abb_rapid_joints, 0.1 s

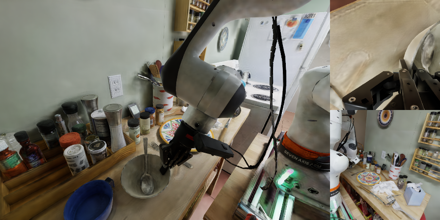R joints 23 6 33 -147 125 174 -52, 280 361 51, 16 50 -85, 27 81 52, 7. Camera 88 566 408, 63 -63 -46, -69 -72 4
MoveAbsJ [23.4,6.0,32.7,-147.2,125.4,173.8,-51.9], vmax, fine, tool0;
g_MoveTo 7.0;

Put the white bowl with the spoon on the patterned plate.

MoveAbsJ [23.7,-3.8,35.7,-153.5,112.4,172.1,-33.0], vmax, fine, tool0;
g_MoveTo 0.0;
